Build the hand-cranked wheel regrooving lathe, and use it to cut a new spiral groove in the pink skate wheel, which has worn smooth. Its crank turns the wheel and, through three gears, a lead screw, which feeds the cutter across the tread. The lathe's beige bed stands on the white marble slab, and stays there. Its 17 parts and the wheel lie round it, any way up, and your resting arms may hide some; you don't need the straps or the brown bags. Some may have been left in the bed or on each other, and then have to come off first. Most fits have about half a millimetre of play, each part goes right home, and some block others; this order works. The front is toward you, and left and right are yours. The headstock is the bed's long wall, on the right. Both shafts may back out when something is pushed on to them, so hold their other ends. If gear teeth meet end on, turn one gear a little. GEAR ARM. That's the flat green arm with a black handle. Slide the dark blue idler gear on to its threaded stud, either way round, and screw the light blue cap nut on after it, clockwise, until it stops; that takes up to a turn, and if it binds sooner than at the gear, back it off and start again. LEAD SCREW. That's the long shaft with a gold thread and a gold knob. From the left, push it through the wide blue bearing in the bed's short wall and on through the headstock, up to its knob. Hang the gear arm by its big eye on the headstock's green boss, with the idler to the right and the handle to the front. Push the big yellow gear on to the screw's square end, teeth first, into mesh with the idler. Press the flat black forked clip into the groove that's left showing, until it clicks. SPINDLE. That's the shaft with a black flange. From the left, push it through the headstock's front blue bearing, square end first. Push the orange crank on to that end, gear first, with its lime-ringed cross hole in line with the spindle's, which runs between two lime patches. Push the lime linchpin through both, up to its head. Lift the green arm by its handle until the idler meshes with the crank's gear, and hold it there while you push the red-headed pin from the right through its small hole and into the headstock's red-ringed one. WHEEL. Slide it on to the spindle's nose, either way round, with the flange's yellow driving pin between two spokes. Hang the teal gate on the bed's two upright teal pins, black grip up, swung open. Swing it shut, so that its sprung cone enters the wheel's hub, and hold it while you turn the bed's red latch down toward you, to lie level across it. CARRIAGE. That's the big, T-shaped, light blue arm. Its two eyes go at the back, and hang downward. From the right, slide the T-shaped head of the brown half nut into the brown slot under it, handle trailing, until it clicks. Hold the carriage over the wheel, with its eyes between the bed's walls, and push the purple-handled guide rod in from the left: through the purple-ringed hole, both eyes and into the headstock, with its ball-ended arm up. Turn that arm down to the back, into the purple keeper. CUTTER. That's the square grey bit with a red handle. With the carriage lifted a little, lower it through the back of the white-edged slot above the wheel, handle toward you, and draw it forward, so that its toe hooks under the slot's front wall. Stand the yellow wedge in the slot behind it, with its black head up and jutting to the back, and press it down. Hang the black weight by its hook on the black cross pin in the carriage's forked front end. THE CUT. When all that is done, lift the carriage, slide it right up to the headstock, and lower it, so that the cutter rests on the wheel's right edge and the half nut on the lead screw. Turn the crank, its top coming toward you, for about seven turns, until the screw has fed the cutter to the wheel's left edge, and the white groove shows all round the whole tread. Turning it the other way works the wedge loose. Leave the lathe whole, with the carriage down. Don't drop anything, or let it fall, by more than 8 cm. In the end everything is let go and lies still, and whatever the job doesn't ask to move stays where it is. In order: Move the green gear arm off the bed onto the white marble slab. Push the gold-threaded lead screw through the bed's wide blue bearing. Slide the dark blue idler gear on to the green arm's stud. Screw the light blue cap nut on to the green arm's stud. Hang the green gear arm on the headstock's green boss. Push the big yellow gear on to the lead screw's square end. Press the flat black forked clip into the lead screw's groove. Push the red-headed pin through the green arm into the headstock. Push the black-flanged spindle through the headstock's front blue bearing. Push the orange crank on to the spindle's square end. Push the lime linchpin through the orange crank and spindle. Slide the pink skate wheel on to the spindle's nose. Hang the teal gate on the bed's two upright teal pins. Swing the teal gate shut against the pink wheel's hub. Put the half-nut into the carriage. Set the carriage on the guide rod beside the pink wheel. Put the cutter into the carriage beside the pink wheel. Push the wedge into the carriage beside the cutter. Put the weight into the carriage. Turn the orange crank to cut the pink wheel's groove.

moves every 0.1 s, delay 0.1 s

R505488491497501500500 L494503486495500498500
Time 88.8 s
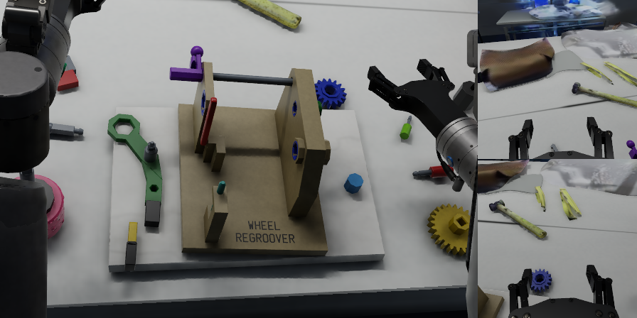C555 R588659405471527592595499530073e622653266 L480624393503522597600499498073e482654263

R509475482494501500500 L488506472491500496500
R517459471491502500500 L484504470491499496500
R522452463487502500500 L485505473491499497500
R530452456483503500500 L488503479492499497500
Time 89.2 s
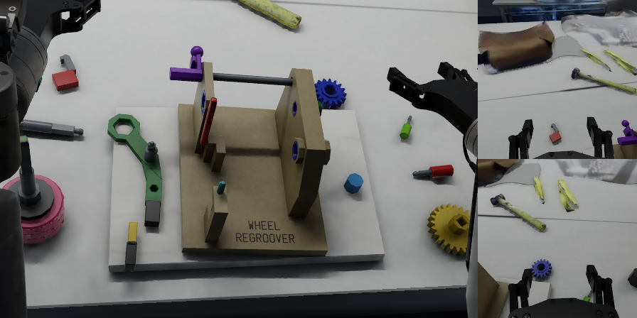C555 R592650396473539588596503529073e625653265 L476626384504534594600494498073e480654261

R537455453481505500500 L490502484494499498500
R525471474489504499500 L491504490496499501500
R531483462478504498500e598444522 L490506488494500500500
R542482445468504497500e619408522 L490506483492500497500e458480486
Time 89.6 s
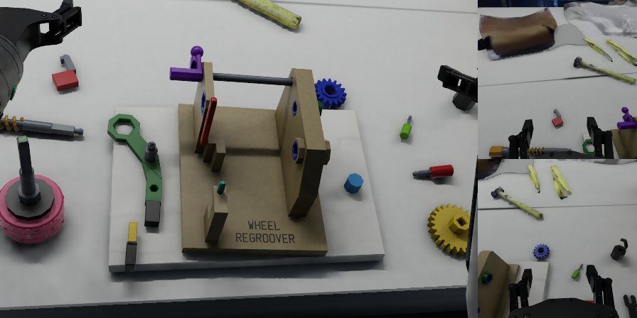C555 R600638386474550582596511524073e638648268 L473627378505541591599490499073e468650258

R547483440465504496500e621390517 L479507478489499498500
R551486434461505494500e614375510 L478508475487499497500
R544493440464505494500e592386506 L473507471485498496500e453463482
R536496448470504493500e572399503 L470506467483498495500e453456480
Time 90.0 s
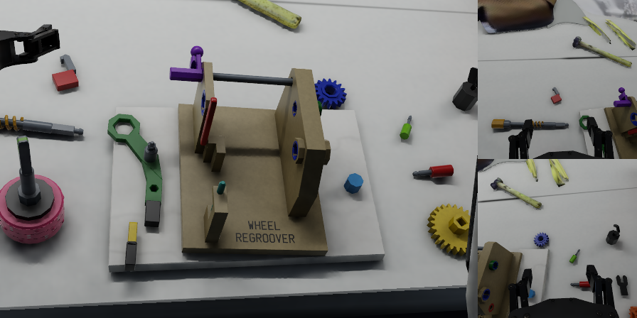C555 R606633379473560575596517521073e659633271 L468630369509555583598483500073e451640252

R527498458477503493500e553416501 L462510462479498494500
R518499473485502493500e534437500 L458514460476498493500
R510499491495501495500e516464500 L462515467480498495500e466439474
R502501498 L469514475485498497500e478450479
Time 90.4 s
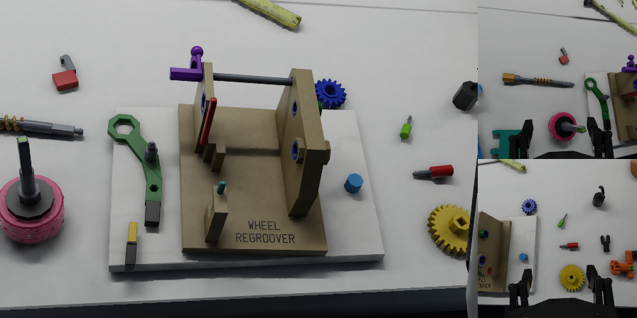C555 R613632368478577560598516515073e676609271 L456634354516575564596473507073e435621244

L484511485492499499500
Re502494499 L492505495497500501500
Re502494500
hold
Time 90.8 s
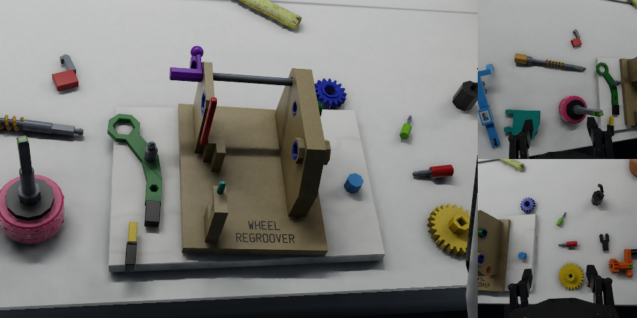C555 R614632367479578559598515515073e677606270 L450638349517581556596473511073e430610240

hold
hold
R484503501501499505460 L494512509500498499467
R468505501501497510460 L488524519500496499467
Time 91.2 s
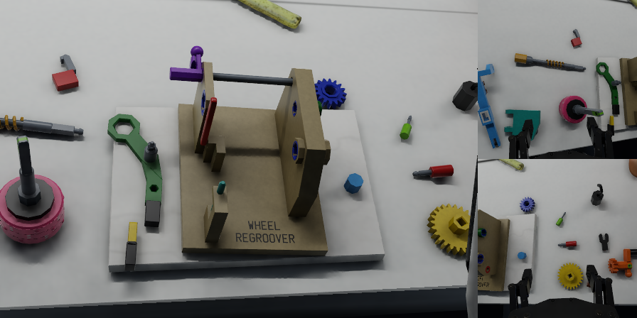C555 R613632367478577560598516515067e677606270 L449638350516581557596473511068e430610240

R448509499500494515471e498504508 L490526519497505502477e495490515
R438511499501493517490e494511512 L492520517495514506495e485459517
R433513497501492514500 L490513512495516509500
R429512496500492513500 L493510510495516508500
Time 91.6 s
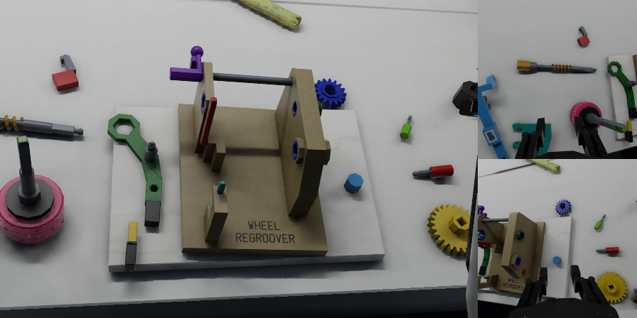C555 R593636368459570559591535522032e674611274 L446647357518584552598478501041e428604247

R427510496501493510500 L498509511495517507500e495470525
R428511497501494507500 L495509513495517509500e498475529
R427512495501494504500 L494511515494520510500e501483535
R428513496502494501500 L494513517493523511500
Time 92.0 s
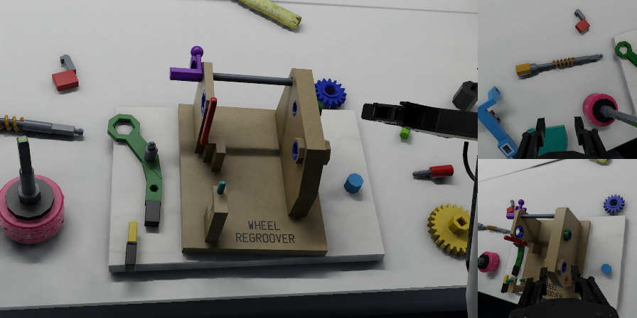C555 R565641367447564556585544530032e661626285 L445652360519589542597488481041e426595256

R427514494502495498500 L493517520492527512500
R428516493502496497500 L491521522491530514500e513486551
R428518492503497495500 L489526526489536517500e521484562
R430522491503498492500 L488528531489538518500
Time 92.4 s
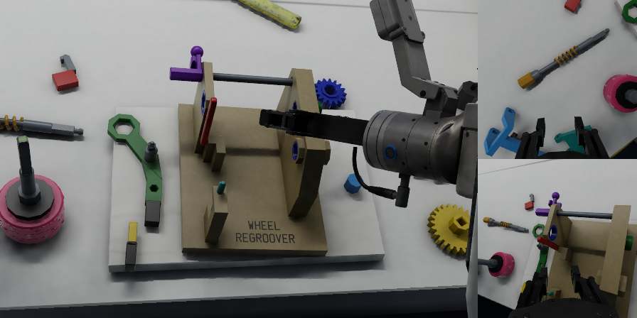C555 R537648366447564556585539536032e639638297 L442661368516596524583501444041e431591274

R434531493505500488500 L489529532490537517500
R439539497506502486500 L491530530490537517500
R457550503506505484500 L493529525490537517500
R474555510508508482500 L494529520490537517500
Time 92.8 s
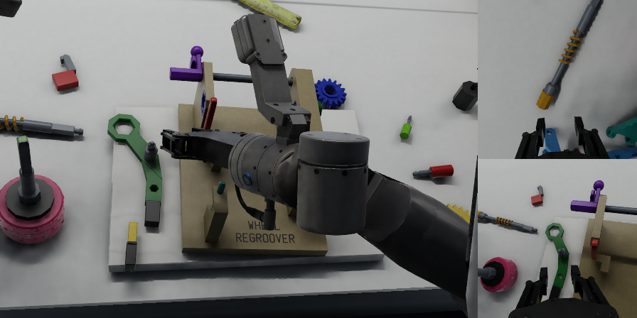C555 R513661365460567562591521536032e614642303 L438672380499600507539506408041e445590297

R490549512509507485500 L494525511492530514500
R497539510508505490500 L495519506494523512500
R502522507505503495500 L497510502497512506500e512500508
R500509501 L502505500499504501500e506498504
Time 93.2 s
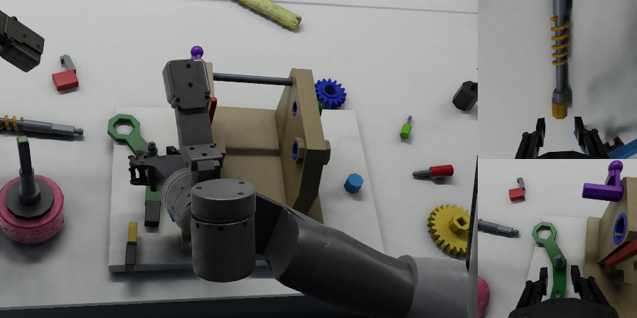C555 R509677370478565573596501528032e602642303 L436681385482598501501501400040e457593307

L496499500
hold
hold
hold
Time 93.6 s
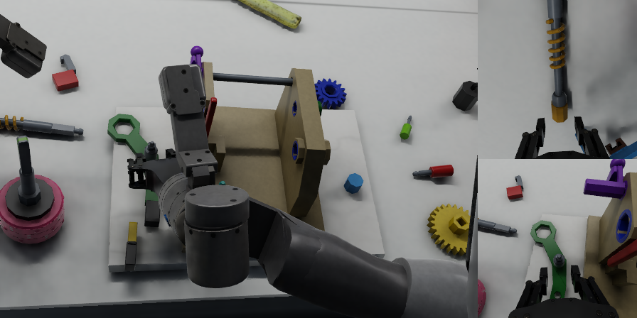C555 R509678370479564574596500528032e601642303 L435681385481598501499500400040e458593308

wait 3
R499506507 L498508500499500501500
R498511513499500500500 L497517499
R498511515 L498521498
R497508514 L497519497
R498504508500500500468 L499511498499499500460
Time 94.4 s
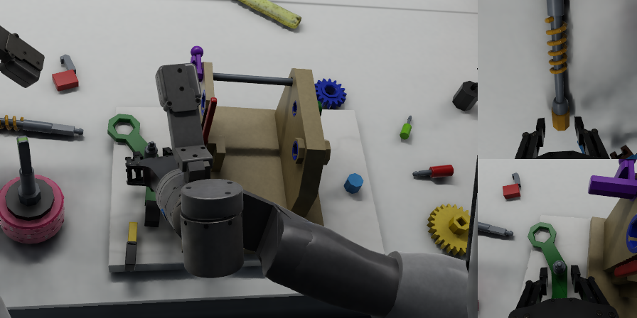C555 R508683374478565573596500528032e600641304 L434686385480598500498500400040e461596309

R500500504500500500468 L500505498499499500460
R500498501500500500477 L501501500500500499472
R500498501500500500477 L501501499500500499477
R500498501500500500477 L501501499500500500477
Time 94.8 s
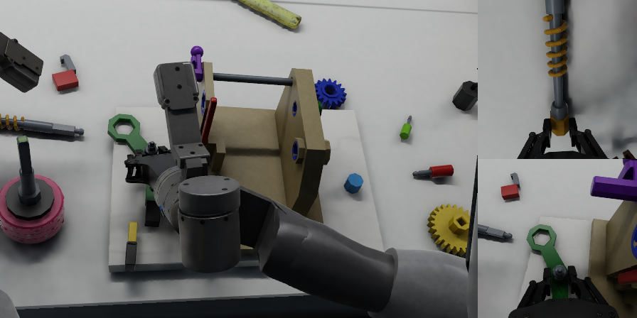C555 R508683375478565573596500528023e599640304 L434688385480598500499499400024e463598310

R500498501 L501501499500500500477
R500498501
R500498501
hold
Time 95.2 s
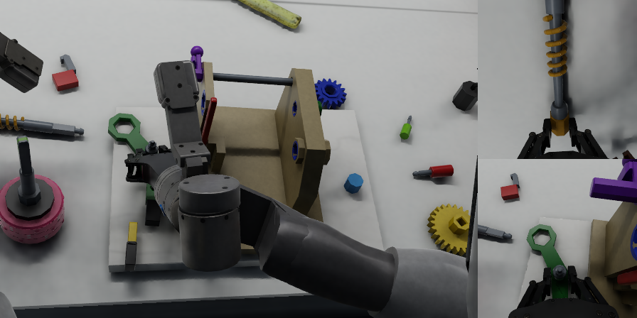C555 R508683375479565573596500528023e599640304 L434688385480598500499500400024e462597310

R500499500500500500514
R500500500500500500514
R500500500500500500513
hold
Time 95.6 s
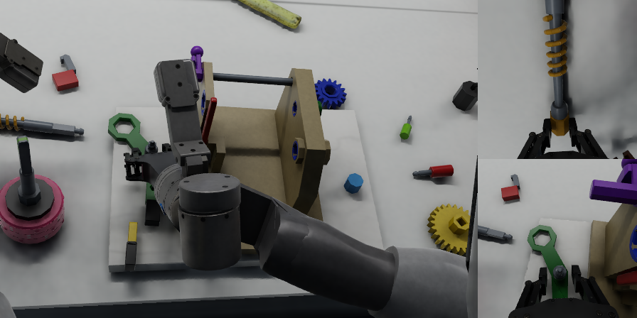C555 R508683375478565573596500528035e600640304 L434688385480598500499500400024e462597310

R502494493
R504488486
R504487483
R504489483
